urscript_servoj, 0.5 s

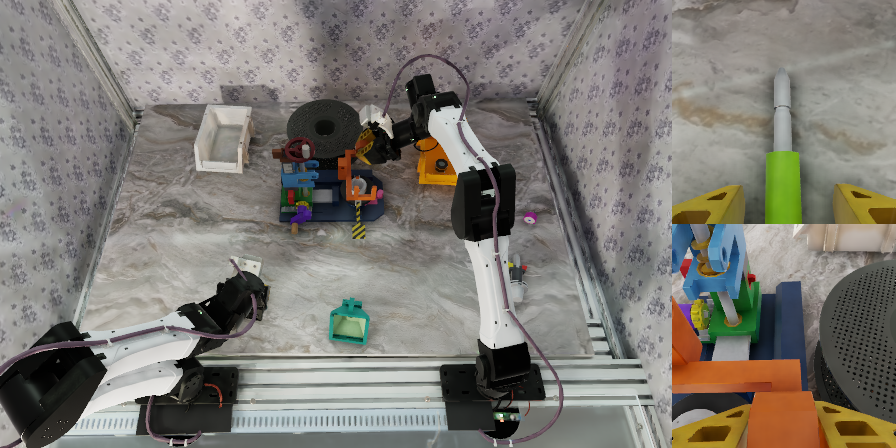R joints 12 146 135 -62 -59 -69, 500 -57 129, -1 86 -50, 100 0 -2, 20. L joints -46 61 8 1 -24 -23, 210 194 14, 69 -10 -72, -21 -98 -6, 35. Camera -161 -6 947, 49 1 -87, -1 -100 -1
servoj([0.2032, 2.5412, 2.3630, -1.0773, -1.0222, -1.1971]) # right
rq_move(200) # right
servoj([-0.8065, 1.0573, 0.1381, 0.0198, -0.4233, -0.3929]) # left
rq_move(160) # left

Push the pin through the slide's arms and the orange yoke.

rq_move(239) # right
servoj([-0.8078, 1.0631, 0.1372, 0.0069, -0.4187, -0.3996]) # left
rq_move(202) # left
